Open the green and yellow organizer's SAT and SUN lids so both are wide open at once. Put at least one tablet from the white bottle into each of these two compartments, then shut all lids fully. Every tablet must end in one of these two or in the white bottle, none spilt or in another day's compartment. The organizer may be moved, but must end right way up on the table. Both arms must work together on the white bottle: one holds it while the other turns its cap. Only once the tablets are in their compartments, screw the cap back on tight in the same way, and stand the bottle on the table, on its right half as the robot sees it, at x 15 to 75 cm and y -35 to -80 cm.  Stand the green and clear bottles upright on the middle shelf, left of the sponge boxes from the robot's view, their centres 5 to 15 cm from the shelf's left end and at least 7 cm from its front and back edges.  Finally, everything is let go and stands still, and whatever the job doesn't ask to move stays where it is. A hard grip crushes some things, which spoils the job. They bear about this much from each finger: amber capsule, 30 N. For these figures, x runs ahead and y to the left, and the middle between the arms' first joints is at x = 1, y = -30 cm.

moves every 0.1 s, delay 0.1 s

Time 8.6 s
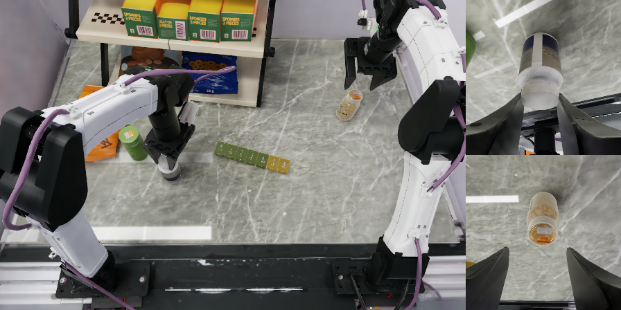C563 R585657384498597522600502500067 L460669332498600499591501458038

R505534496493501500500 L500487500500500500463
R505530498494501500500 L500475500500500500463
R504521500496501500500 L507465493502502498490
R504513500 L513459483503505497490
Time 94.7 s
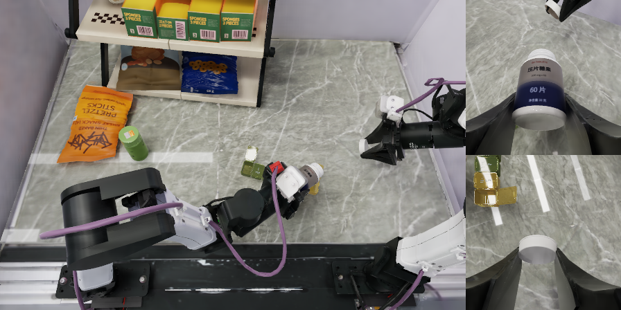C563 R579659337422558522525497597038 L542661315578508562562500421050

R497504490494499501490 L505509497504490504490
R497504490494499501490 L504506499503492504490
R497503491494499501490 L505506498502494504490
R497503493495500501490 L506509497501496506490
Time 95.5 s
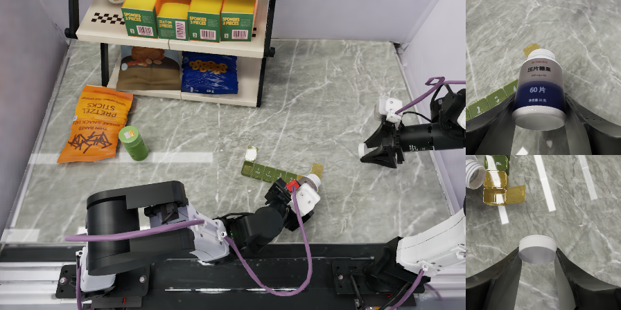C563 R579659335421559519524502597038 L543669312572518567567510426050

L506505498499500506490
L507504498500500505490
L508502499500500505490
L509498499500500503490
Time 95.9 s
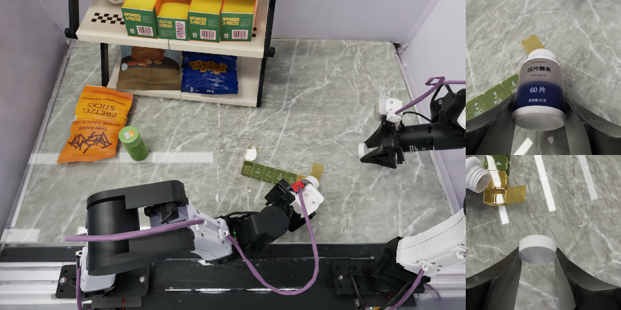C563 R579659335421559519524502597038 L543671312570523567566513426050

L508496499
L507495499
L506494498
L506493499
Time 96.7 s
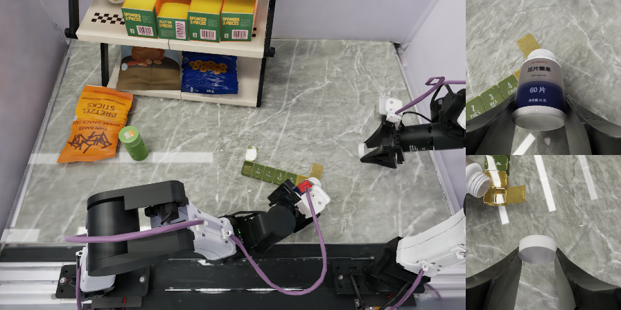C563 R579659335421559519524502597038 L545671312570525567565514426050

L501498501
L501498501
L501498501
hold
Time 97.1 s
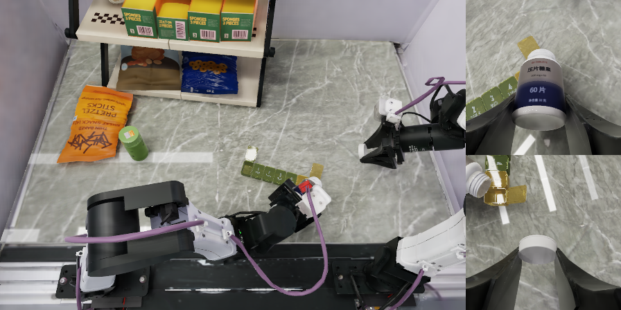C563 R578660335421558518524502597038 L545670312570524567566514426050

hold
hold
hold
hold
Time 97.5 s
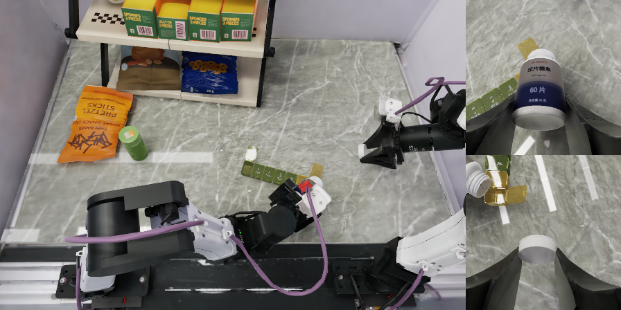C563 R579660335421558519524502597038 L545670312570523567566514426050

hold
L499503502499499503490
L498504504499499504490
L497505505499499507490
L495507505498498509490
L495508505498498511490
L495506504497499511490
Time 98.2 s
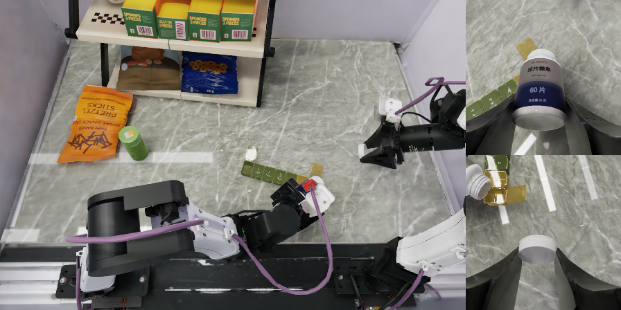C563 R579660335421558519524502597038 L546671313569527567566516426050

L495504504497499511490
L494502503497499511490
L495499501498499511490
L496496499498500510490
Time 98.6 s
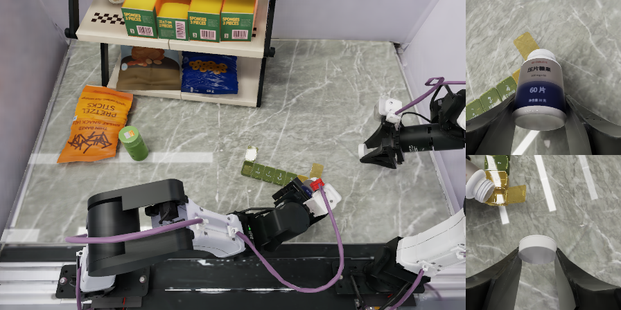C563 R579660335421558519524502597038 L547673313566535567564521426050

L496493500498500509490
L495492501498499509490
L495492501498499509490
L495491501498499508490
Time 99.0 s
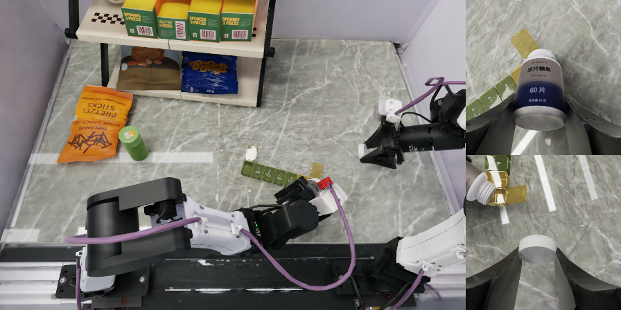C563 R579660335421558519524502597038 L548673313563541566562524425050

L495491501498499508490
L495490501498499508490
L495490501498499508490
L495490501498499508490
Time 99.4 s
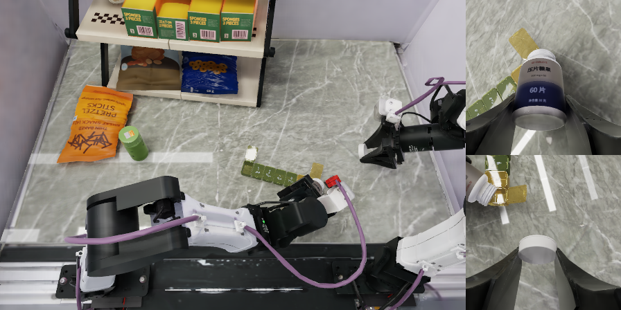C563 R579660335421558519524502597038 L548672313561545565560527425050

L494491501498499508490
L494492501499499508490
L493493501499499507490
L493495501499499508490
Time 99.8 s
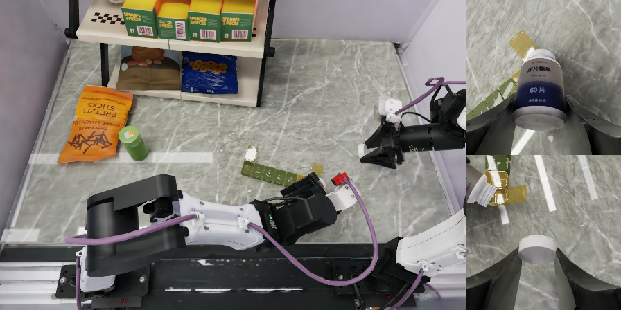C563 R579660335421558519524502597038 L549671313558549565559529425050

L493496501499499508490
L494496501499499508490
L493498501499499506490
L491501501499499506490
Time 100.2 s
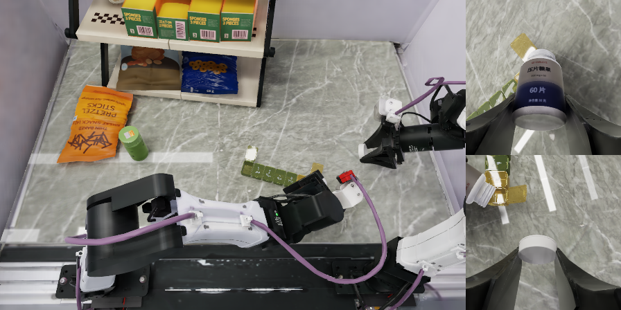C563 R579660335421558519524502597038 L550669313557552564557531424050

L490503500499499505490
L491502501499499504490
L493500501
L496498502
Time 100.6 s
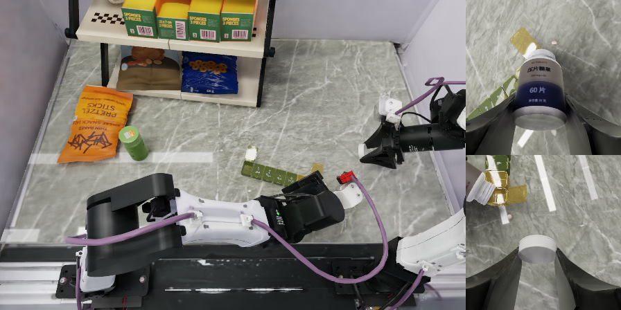C563 R579660335421558519524502597038 L548671313554555564556533424050

L498496502
L499495502
L500494501
L501494501
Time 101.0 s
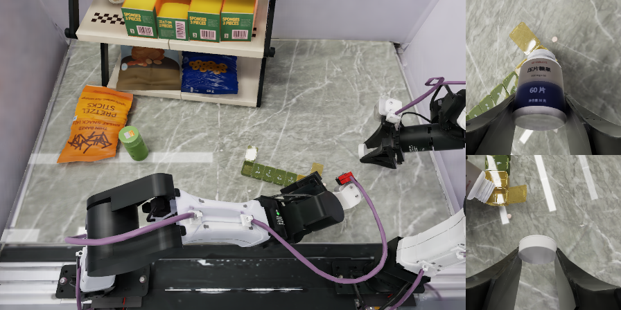C563 R579660335421558519524502597038 L547671313553556564556533424050

L501494501
L501495501
L501496500
hold
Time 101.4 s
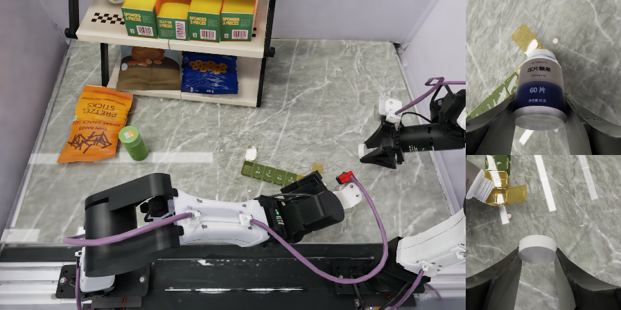C563 R579660335421558519524502597038 L548670313554555564556533424050

hold
hold
hold
hold
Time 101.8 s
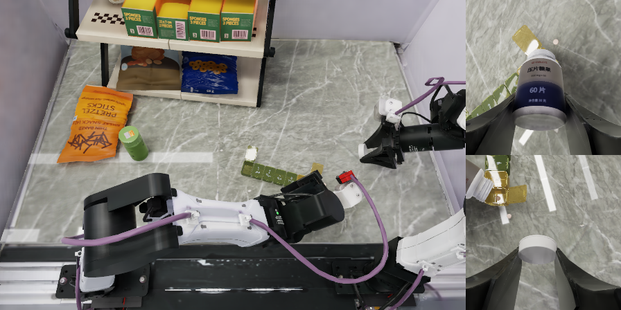C563 R579660335421558519524502597038 L548670313554555564556533424050

hold
hold
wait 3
R501502502497503497490 L502492501501499497490
R502505503495507494490 L503483501502499494490
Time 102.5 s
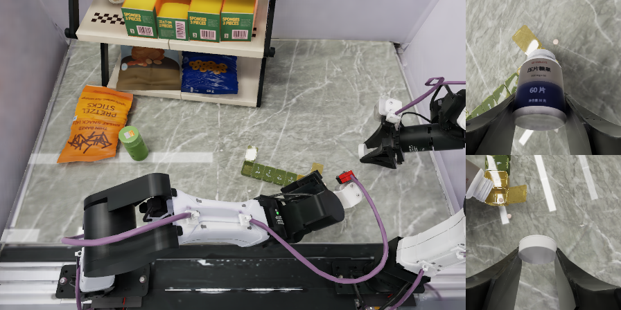C563 R579660335421559519525503597038 L548670313554555564556533424050

R503508505491512490490 L504476502502499490490
R505510507489515486490 L505471502503500486490
R508510509488517482490 L502476501503500483490
R511510511488519481490 L499486499504500482490
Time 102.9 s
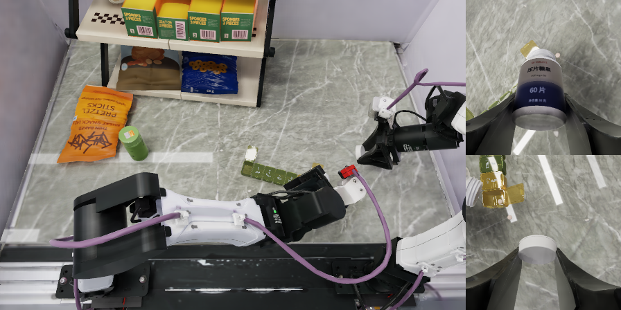C563 R578663336428566521538512592038 L549660314561544566561527426050

R513512511487521480490 L496496498504500482490
R514513512487521480490 L497498498504500481490
R514512512488522479490 L496498499504500481490
R515511513488522479490 L497496499504500480490
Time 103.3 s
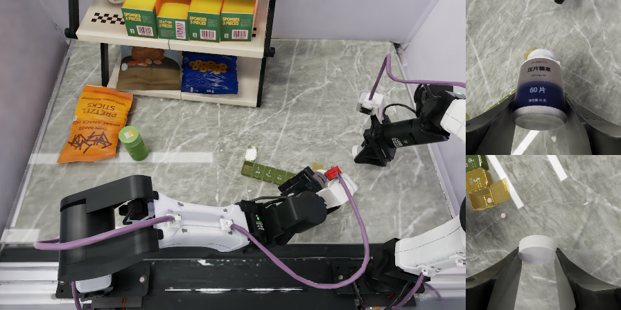C563 R578666338440577520553519583038 L547661313565534567564521427050

R516511513488522478490 L494488499503501486490
R517510515489522478490 L491481498501501491490
R517509517490521479490 L483472502501501494490
R517506520492520480490 L475467505501502495490
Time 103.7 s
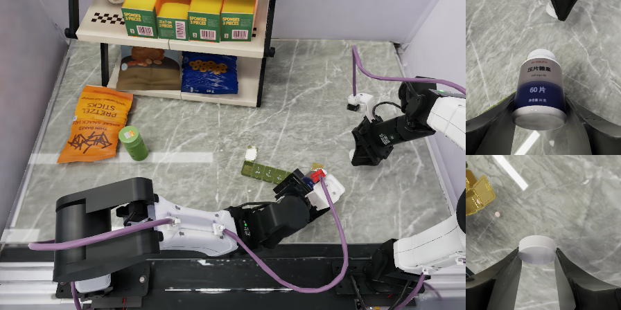C563 R579671337455588515569523569038 L545656313569524568567515427050

R517502521495517482490 L472477507501502497490
R516501520496516483490 L467490510500503500490
R515501519496515483490 L464501509500505501490
R514501518495514483490 L460506509501506502490
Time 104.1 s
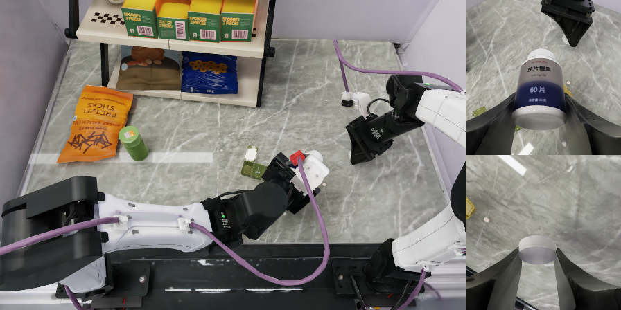C563 R581674340469594511582521554038 L533645318568518571570511430050

R512499515498510486490 L472507505501506502490
R512499514497511486490 L475500504502506499490
R512499512496511485490 L475498504502507498490
R512500514495512484490 L465499507502507498490
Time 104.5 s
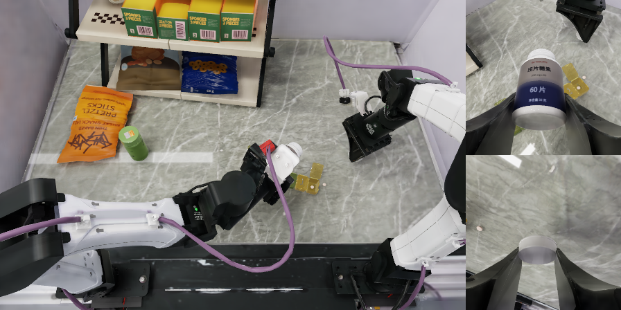C563 R582676343477597508588517545038 L523642322569515570570509429050

R511499512497509486490 L474499506502506499490
R511498510496510486490 L476497505503507499490
R512497510496511486490 L476499503503508499490
R511498513495512485490 L467502505502508500490
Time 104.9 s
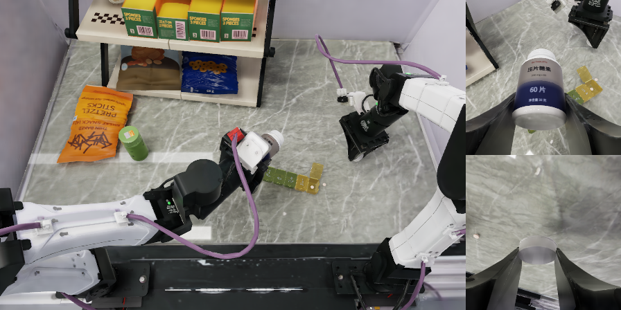C563 R583678344485599503593513535038 L513638326570509571570507429050

R510498511496509487490 L475503504502507500490
R510497508497507488490 L478501502502508500490
R510496507498506488490 L478505501501510501490
R510495508498505488490 L470507503500510501490
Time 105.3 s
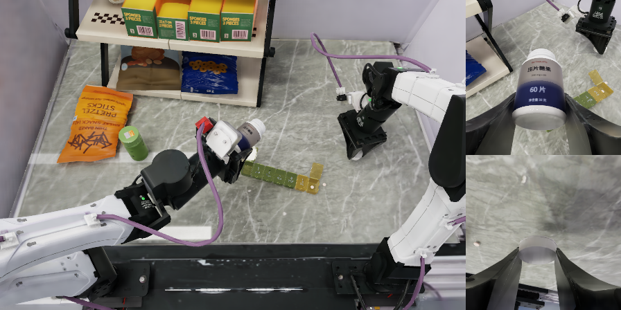C563 R583679345489599498595511528038 L505633329571504571571506429050

R509495509499504490490 L477507502500508501490
R509495508500502491490 L480508499500509501490
R509493507501501492490 L479512499498510502490
R508493508502500493490 L470511503498510501490
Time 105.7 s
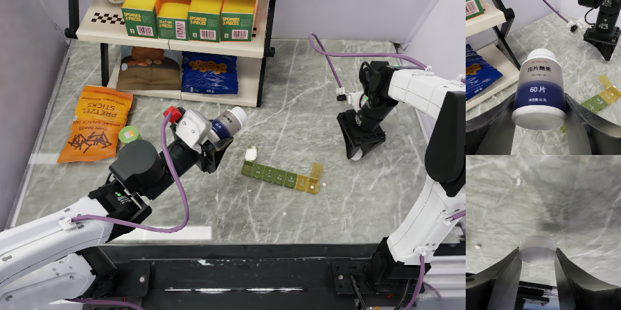C563 R583680345492600496597509524038 L492628335571497571571505430050

R508493508503500493490 L478511501498508501490
R508493509503499493490 L483511498497511500490
R507494508503499494490 L483513497496512500490
R505495506502499495490 L472510503496511499490
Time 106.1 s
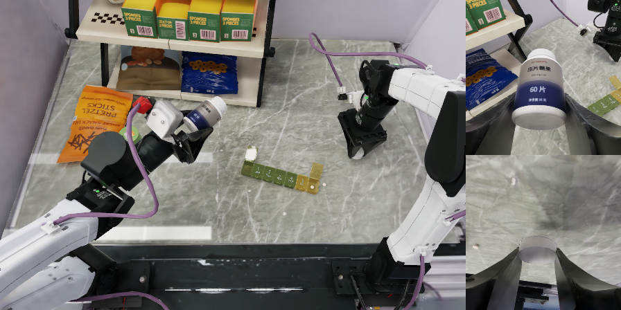C563 R584679346496600497597505525038 L484626338572494569570506429050

R503497502501500497490 L480509500496509499490
R502499500 L484508497497511498490
L484505498497512497490
L473501503499511496490
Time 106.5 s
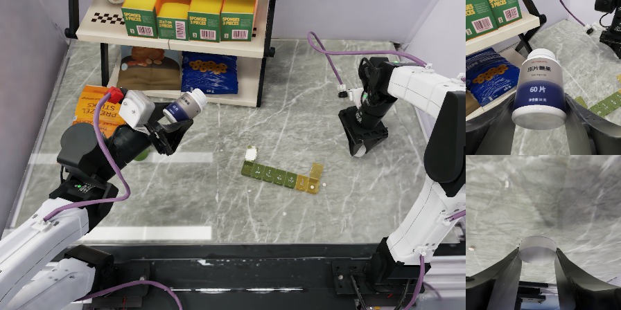C563 R585678347499600498597502525038 L472623342571490569570504429050

L481504502498509497490
L486503500498511497490
L489501499498511497490
L484499503499510497490
